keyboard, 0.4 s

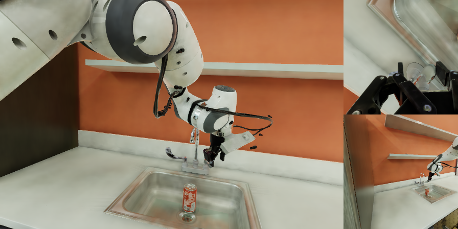R 211 312 763, 10 91 39, -84 29 -46, 52. Camera 519, 1 15 99, 100 -5 0

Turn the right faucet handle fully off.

> d35 f2 w31 k2 q7 l9 x1
